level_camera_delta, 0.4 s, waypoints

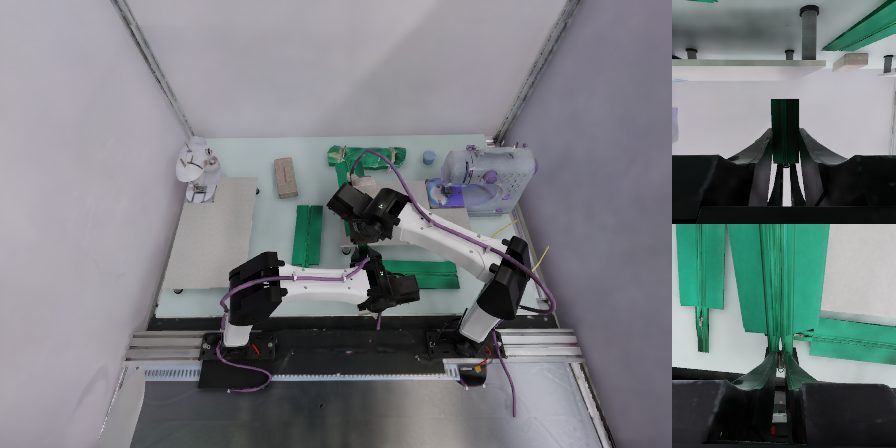R 50 761 418, -5 85 52, 99 -1 12, 8. L 53 810 395, -9 66 74, -99 0 -12, 25. Camera 958, -2 86 51, 100 2 0

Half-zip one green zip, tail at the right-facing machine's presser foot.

R493489559501500501494 L500502500500499501488
